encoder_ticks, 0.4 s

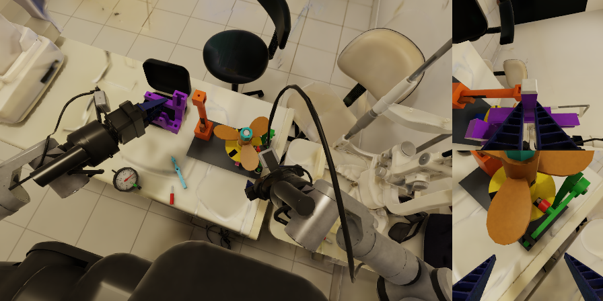R joints -46 -50 43 -134 -46 83 -56, 354 -61 104, 42 37 -83, 68 -73 2, 103. L joints 28 73 14 -135 30 4 -30, 416 251 264, 89 -43 -17, 9 -20 98, 16. Camera 163 0 786, 32 10 -94, 31 -95 0
1527,1480,2535,523,1524,2991,1411,103,2366,2874,2209,514,2388,2089,1709,16

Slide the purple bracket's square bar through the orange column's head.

1527,1480,2535,523,1524,2991,1411,103,2066,2677,2005,476,2312,2285,1719,0
